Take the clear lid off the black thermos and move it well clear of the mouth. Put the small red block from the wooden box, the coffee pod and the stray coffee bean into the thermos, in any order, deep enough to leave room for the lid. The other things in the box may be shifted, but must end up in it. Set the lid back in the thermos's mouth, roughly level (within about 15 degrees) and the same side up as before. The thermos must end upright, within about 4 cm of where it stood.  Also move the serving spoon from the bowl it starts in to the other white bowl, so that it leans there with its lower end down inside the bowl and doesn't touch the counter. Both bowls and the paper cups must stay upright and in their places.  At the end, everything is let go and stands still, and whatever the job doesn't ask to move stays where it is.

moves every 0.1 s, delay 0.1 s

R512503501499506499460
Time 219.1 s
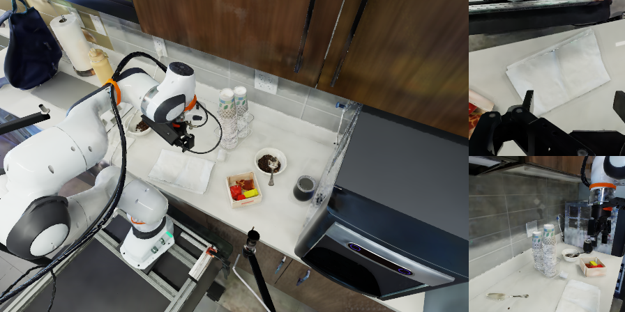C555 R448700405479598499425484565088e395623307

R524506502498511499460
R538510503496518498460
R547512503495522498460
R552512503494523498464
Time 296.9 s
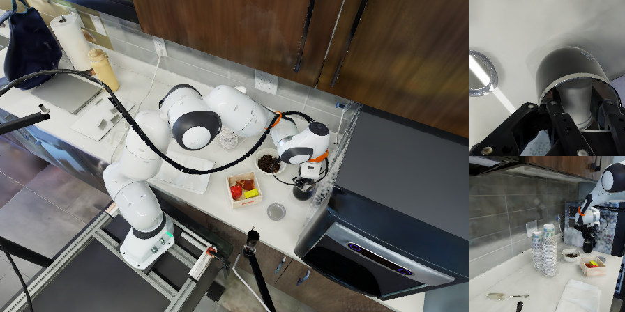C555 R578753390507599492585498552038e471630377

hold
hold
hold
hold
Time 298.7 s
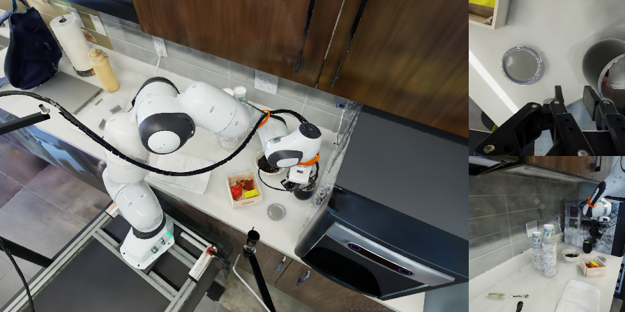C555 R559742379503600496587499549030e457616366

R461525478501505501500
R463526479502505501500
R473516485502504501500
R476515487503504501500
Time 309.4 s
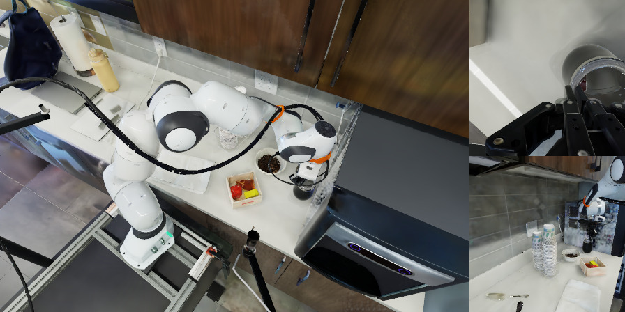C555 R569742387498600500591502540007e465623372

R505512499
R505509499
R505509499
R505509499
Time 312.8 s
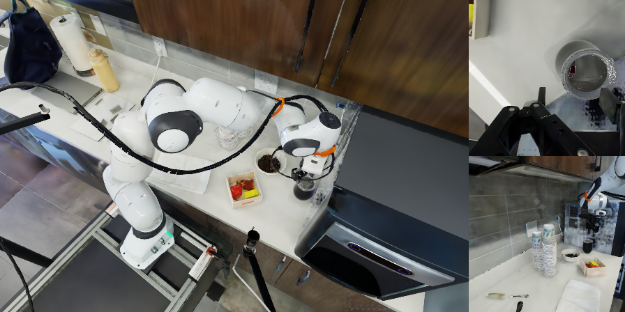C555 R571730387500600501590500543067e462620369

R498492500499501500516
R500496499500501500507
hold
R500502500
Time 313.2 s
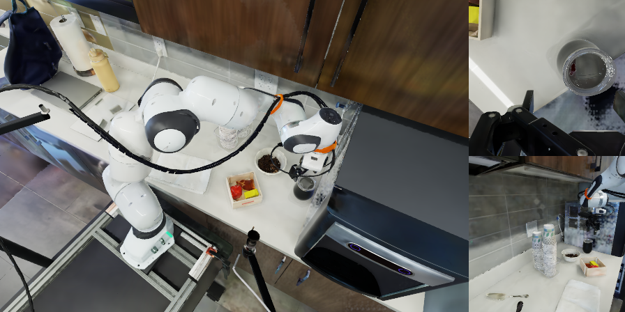C555 R571727387500600500591500541088e460619369

R500503501
R500503501
R500503501
R500503501
R500503501
R500503501
R500502501
R501502501
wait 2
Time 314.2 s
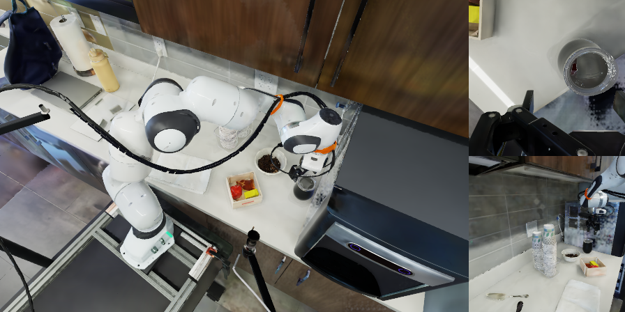C555 R571728386499600500591501541088e460619369

hold
hold
hold
hold
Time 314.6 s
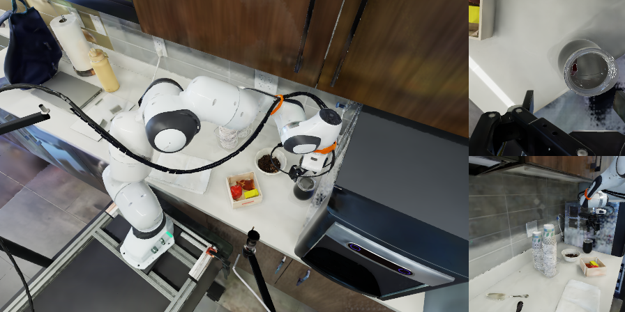C555 R570728386499600500591501541088e460619369

hold
hold
hold
hold
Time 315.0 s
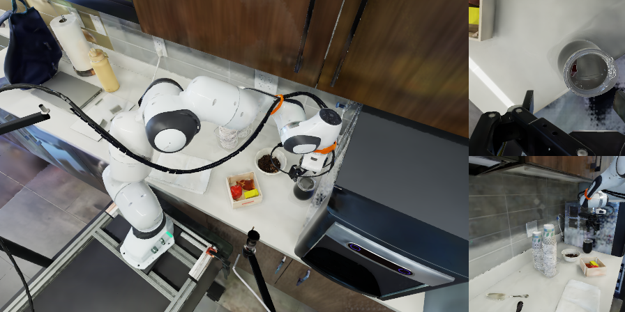C555 R570728387499600500591501541088e460619369

hold
hold
hold
hold
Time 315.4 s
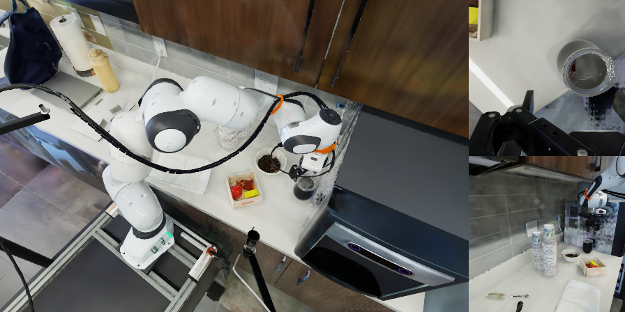C555 R571728387500600500591500541088e460619369

done
